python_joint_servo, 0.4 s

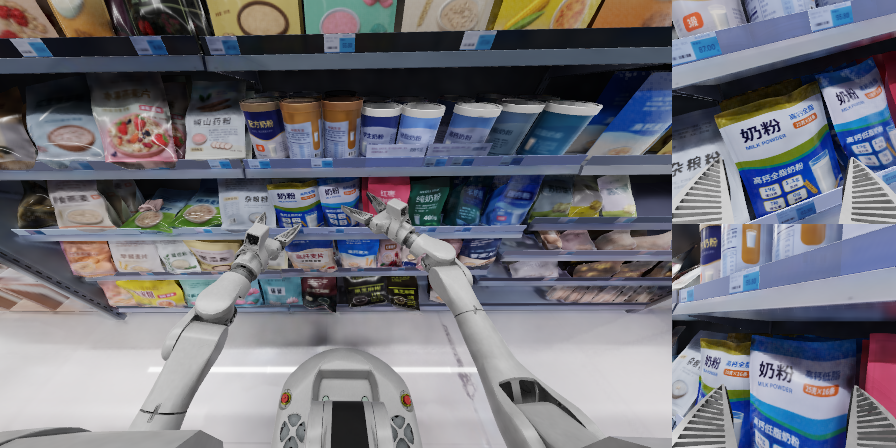R joints -53 -11 -4 -99 10 -3 34, 650 -41 202, 77 63 3, 63 -78 3, 119. L joints 82 14 -4 -133 2 16 -7, 557 227 184, 98 -15 -14, -18 -95 -25, 119. Base. Camera 56 23 618, 74 2 -67, 1 -100 -1
right.servo_j([-0.918, -0.192, -0.070, -1.723, 0.179, -0.048, 0.587])
right.gripper.move(0.119)
left.servo_j([1.439, 0.242, -0.078, -2.317, 0.027, 0.287, -0.128])
left.gripper.move(0.119)
base.move(0.000, 0.000, 0.000)

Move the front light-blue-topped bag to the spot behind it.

right.servo_j([-0.820, -0.171, -0.130, -1.811, 0.138, -0.237, 0.519])
right.gripper.move(0.100)
